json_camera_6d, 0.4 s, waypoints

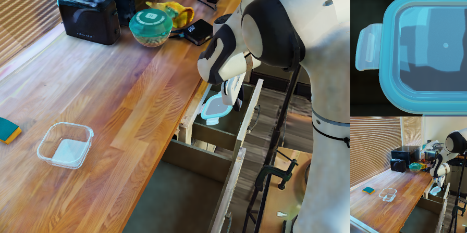R 225 -46 1117, 26 70 67, 38 -71 59, 48. Camera 928, 0 -66 -75
{"arm": {"position": [0.225, -0.046, 1.117], "rotation": [-0.890, -0.100, 0.445, 0.377, -0.712, 0.593], "gripper": 0.048}}

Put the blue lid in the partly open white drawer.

{"arm": {"position": [0.225, -0.011, 1.160], "rotation": [-0.920, -0.244, 0.308, 0.387, -0.695, 0.606], "gripper": 0.038}}
